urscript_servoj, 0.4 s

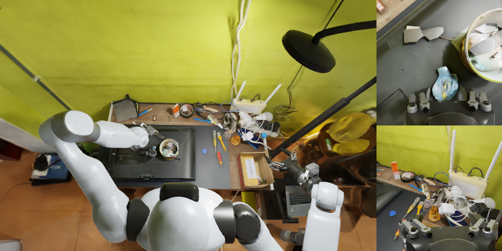R joints -131 49 110 123 51 -36 -56, 301 -435 277, 75 33 -58, 41 -91 2, 90. L joints -69 -64 136 -119 -131 24 -11, 359 198 65, 6 -5 -100, -61 -80 1, 62. Camera 8 -16 1235, 41 -1 -91, 1 -100 1
servoj([-2.2797, 0.8619, 1.9180, 2.1458, 0.8830, -0.6200, -0.9762]) # right
rq_move(0) # right
servoj([-1.2059, -1.1200, 2.3794, -2.0762, -2.2850, 0.4124, -0.1894]) # left
rq_move(78) # left

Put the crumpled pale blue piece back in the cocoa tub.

servoj([-1.2029, -1.1378, 2.3837, -2.0724, -2.2941, 0.4066, -0.1912]) # left
rq_move(96) # left
